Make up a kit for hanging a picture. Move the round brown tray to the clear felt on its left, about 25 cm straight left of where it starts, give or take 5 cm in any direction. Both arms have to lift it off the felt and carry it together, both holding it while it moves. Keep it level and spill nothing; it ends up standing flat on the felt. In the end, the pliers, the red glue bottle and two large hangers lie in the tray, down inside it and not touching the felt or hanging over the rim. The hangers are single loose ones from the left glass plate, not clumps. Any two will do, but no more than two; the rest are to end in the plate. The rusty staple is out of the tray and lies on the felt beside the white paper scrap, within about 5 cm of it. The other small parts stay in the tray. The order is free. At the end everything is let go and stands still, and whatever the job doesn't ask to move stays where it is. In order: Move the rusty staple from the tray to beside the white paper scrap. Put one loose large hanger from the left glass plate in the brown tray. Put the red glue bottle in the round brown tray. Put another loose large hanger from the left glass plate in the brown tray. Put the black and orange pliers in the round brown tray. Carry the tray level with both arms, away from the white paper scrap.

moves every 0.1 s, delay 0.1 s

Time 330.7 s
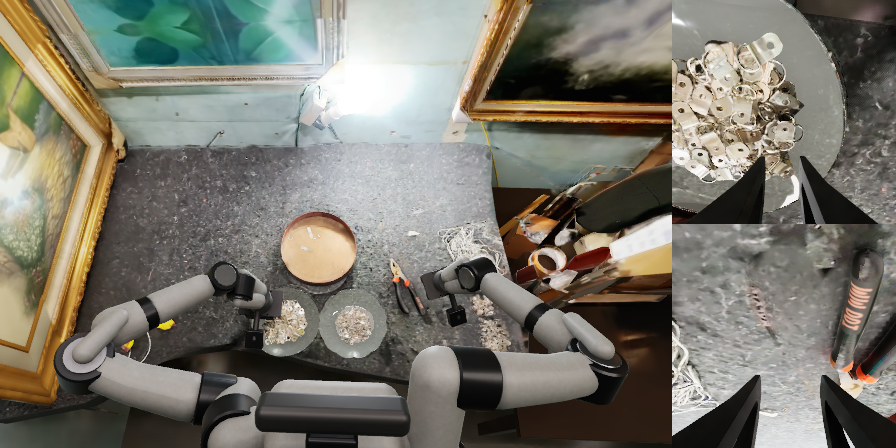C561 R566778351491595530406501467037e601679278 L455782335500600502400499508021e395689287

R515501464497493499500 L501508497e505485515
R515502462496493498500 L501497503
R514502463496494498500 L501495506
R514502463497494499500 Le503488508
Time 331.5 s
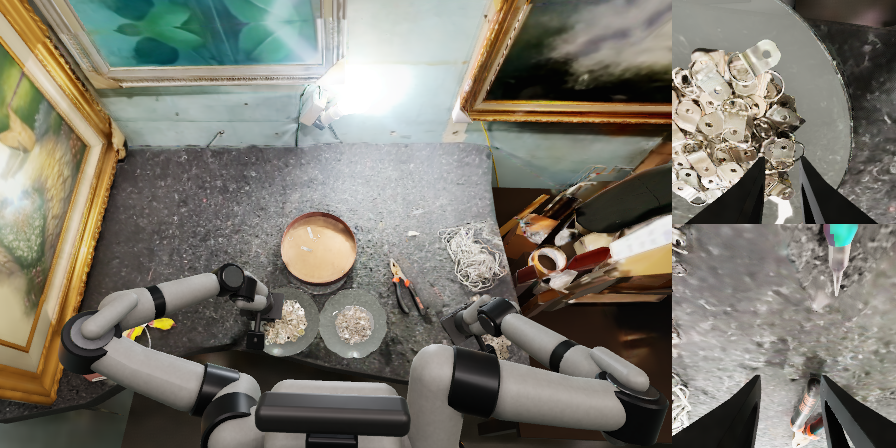C561 R575779323488597521415501447037e602666264 L455784334499600501400499508021e398682293

R513501464497494499500 Le505487509
R509501477498497499500 Le505486510
R507503480498498499500 L501498501
R506504480498496499500
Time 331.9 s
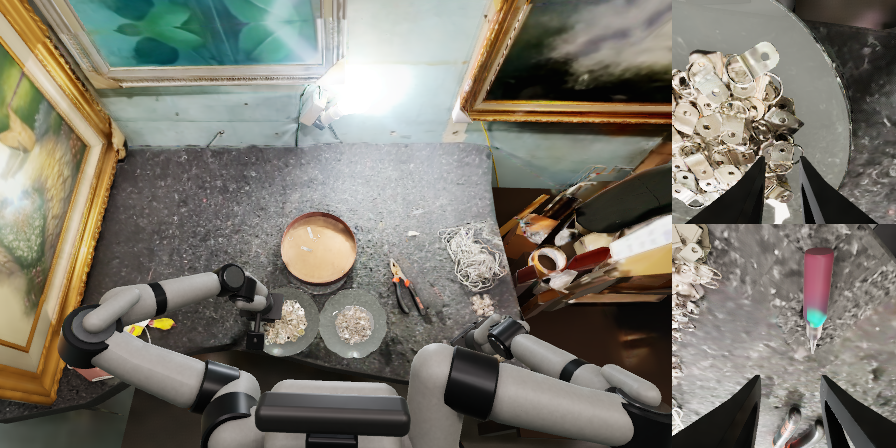C561 R579779314488597519419502441037e601662259 L455784334499600501400499508021e399680295

R505505476497496500500
R510499494500497498500
R504496515504496499500 Le504491506
R501505503 Le504491506
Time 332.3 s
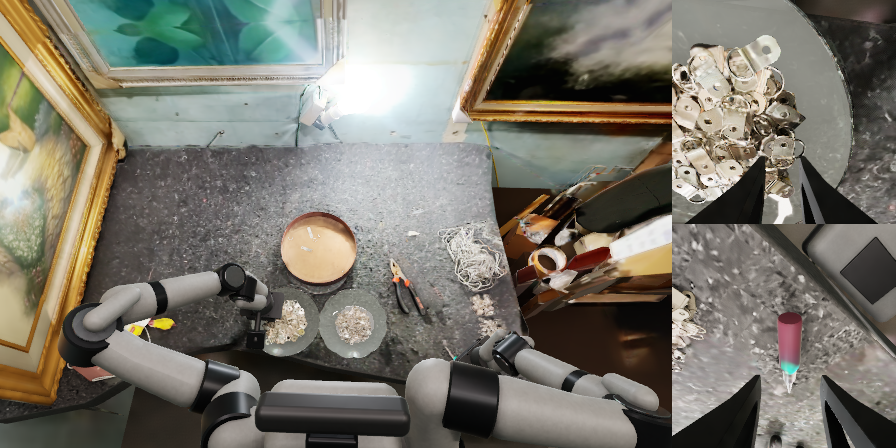C561 R580780307488598516422500438037e599661258 L455784334500600501400500507021e399679295

R502509493499498499500
R502508494
R502506498
R504505500500499499500
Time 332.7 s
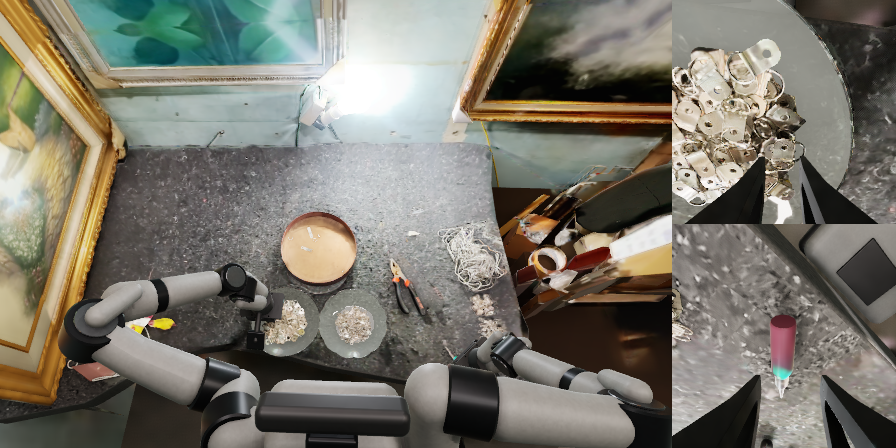C561 R579784304487598514423499436037e599661260 L455784334499600501400499508021e400678297

R504505498
R503506497499499499500 Le504493505
R502505497e495497509 Le504493505
R502503497e495496507
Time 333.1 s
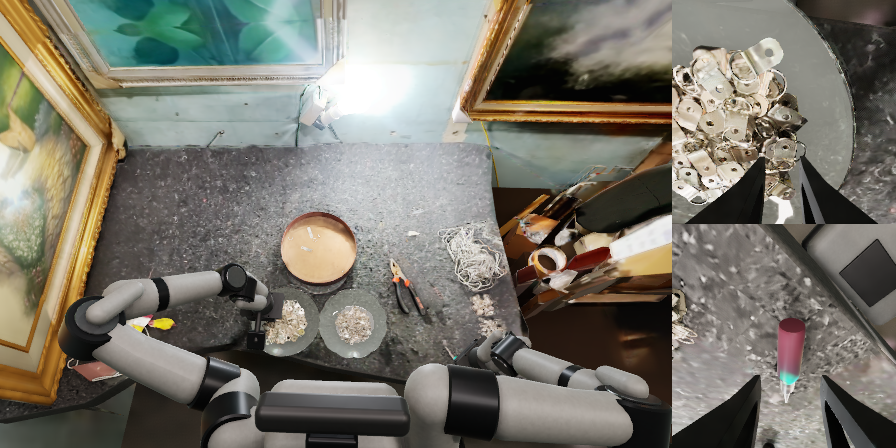C561 R580786302487598512424498435037e599662261 L455784334499600501400499508021e400677297

R502498505
R502497510
R502499503
hold
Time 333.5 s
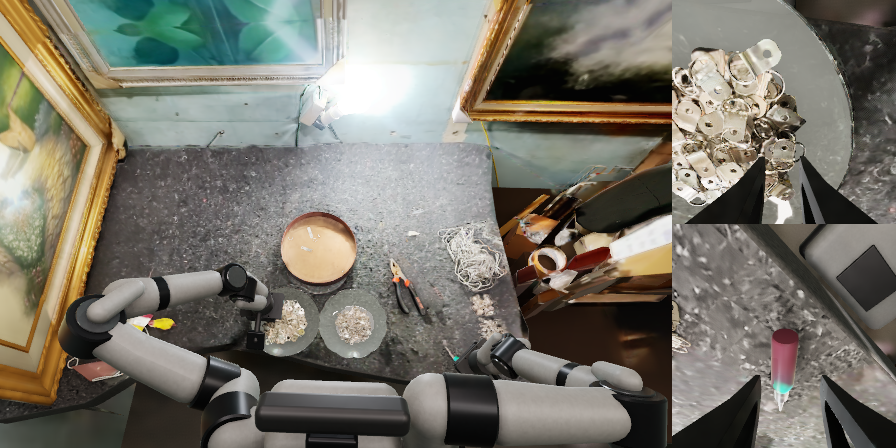C561 R580786303487598512424498434037e598661263 L455784334499600501400499508021e401676298

hold
hold
hold
hold
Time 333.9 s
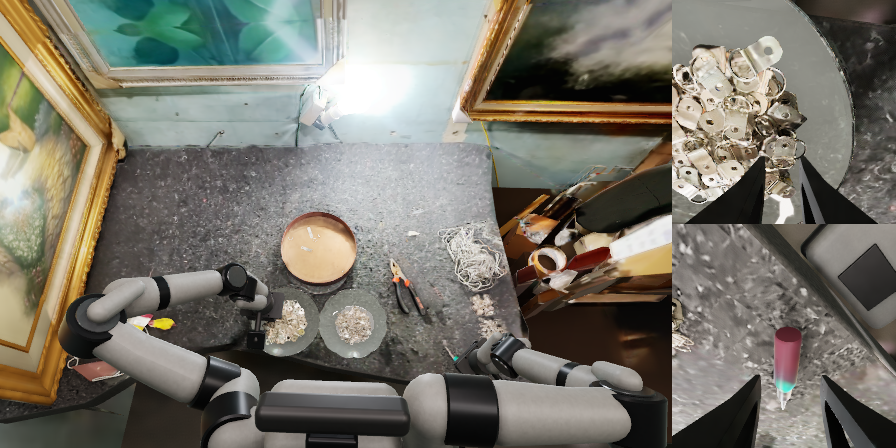C561 R580786303488598513424499435037e598661263 L455784335499600501400499508021e401676298

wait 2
R500502500 L499501499
R500505501500501500500 L499502499
R500505500
R499505500500502501500 L500502500500501500500
R499505502 L500503500
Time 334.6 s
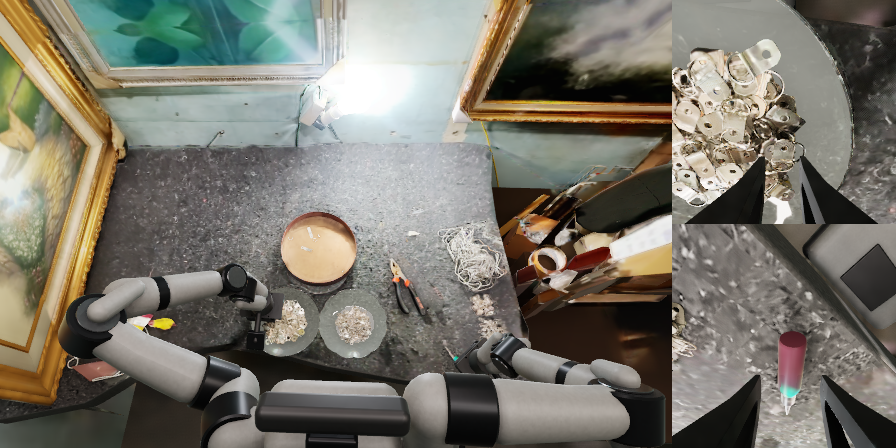C561 R581787303488598513423499437037e598662264 L455784334499600501400499508021e401676298

R499505502500502500500 L499503500
R498505502e498501509 L499503499
R498506501500502500500e497501509 L499503500e503497504
R499504501 L499503500500501500500e504496505
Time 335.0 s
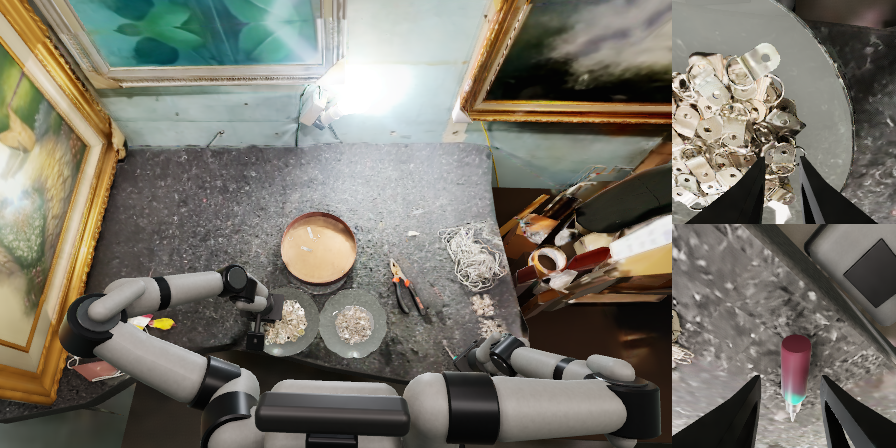C561 R581790304489598513421499439037e598663266 L455785334500600501400500509021e401676298

R499502501 L498504500
L499504502
L499505501
L499506500
